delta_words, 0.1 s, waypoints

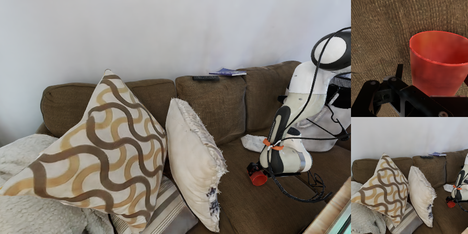R 487 734 568, -1 99 13, -99 0 -12, 82. Camera 791, 3 56 83, 100 -6 0

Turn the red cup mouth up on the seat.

R down 2 near 2 tipnear 1 open 2
